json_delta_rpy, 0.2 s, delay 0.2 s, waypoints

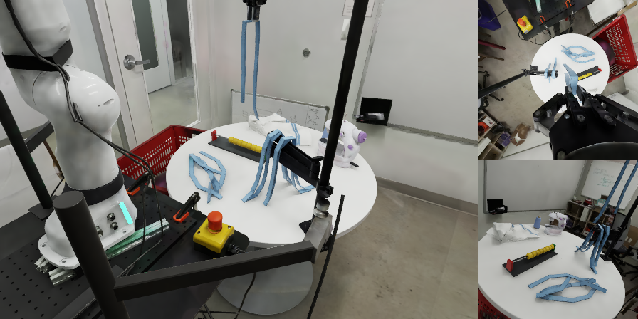R 507 -123 605, -2 2 -100, 44 90 1, 19. Camera -259 -560 687, 71 45 -54, 53 -85 0

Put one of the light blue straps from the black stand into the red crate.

{"arm": {"position": {"x": 19.0, "y": 83.9, "z": -15.5}, "rotation": {"roll": -1.1, "pitch": -1.4, "yaw": -1.8}, "grip": 0.00}}
